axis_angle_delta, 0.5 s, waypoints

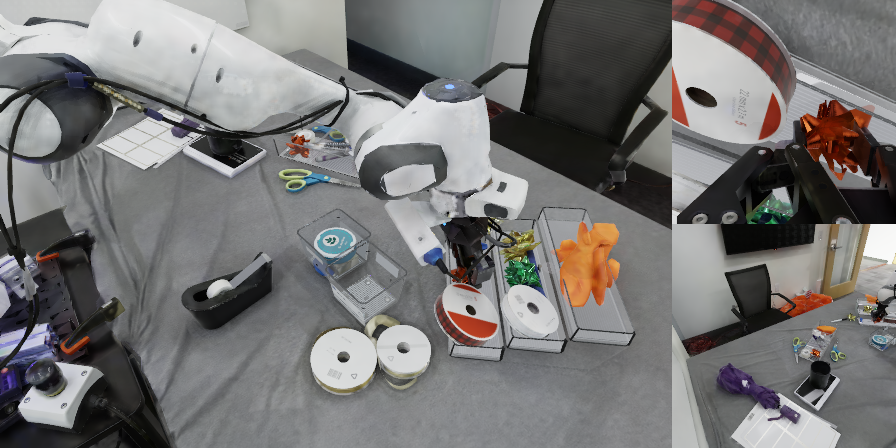R 711 -428 34, 14 -14 -98, 37 92 -8, 39. Camera 269 -721 619, 40 62 -67, 81 -58 -6

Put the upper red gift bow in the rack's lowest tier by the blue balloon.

position: 0.6 -0.4 -0.3; rotation: -0.16 -0.64 0.75 0.8; gripper: 3.9
